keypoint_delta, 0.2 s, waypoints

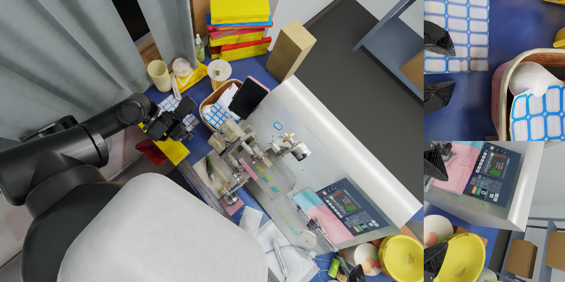R 462 636 -223, 37 58 72, 90 -2 -44, 92. L -103 838 251, 26 94 24, 69 0 -73, 40. Camera 857, 0 97 23, 100 0 0

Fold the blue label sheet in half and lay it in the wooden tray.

L498505499498500503504500497
